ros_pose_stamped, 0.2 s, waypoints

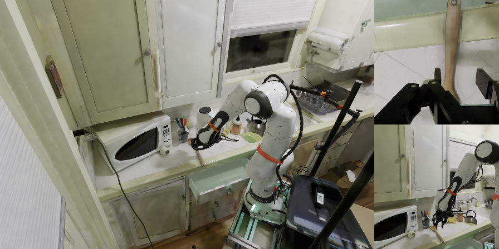R 439 -163 101, 11 -11 -99, 72 70 0, 50. Camera -9 792 1095, 40 -69 -60, -87 -50 0
pose: {position: {x: 0.4394, y: -0.1629, z: 0.1006}, orientation: {x: 0.389, y: 0.918, z: -0.031, w: 0.072}}
gripper: {position: 0.0503}

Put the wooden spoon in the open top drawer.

pose: {position: {x: 0.4418, y: -0.1649, z: 0.0768}, orientation: {x: 0.388, y: 0.918, z: -0.032, w: 0.073}}
gripper: {position: 0.0502}
